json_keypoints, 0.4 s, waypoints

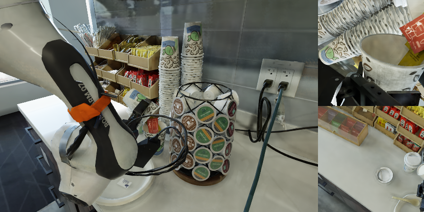R 573 -243 174, 98 -6 18, 18 50 -85, 78. Camera 52 -484 447, 85 31 -42, 33 -94 -2
{"arm": {"points": [455.6, -236.1, 152.8, 564.6, -267.4, 215.5, 582.4, -218.5, 132.3]}}

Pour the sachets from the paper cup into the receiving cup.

{"arm": {"points": [455.6, -244.5, 155.7, 566.4, -276.8, 214.8, 581.2, -217.4, 137.6]}}
